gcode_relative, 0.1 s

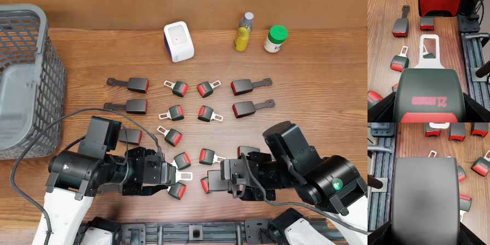R 123 -84 248, 6 58 -81, 100 -4 5, 48. L 140 83 248, -1 -75 -67, -100 6 -5, 51. Camera 35 46 888, 35 -3 -94, -4 -100 1

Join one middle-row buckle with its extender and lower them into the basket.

T1 G91 G1 X0.1 Y1.9 Z-0.3 A0.3 B-0.2 C0.2 S29.8
T2 G91 G1 X-2.3 Y-1.7 Z-0.3 A-0.4 B0.9 C-0.3 S29.8
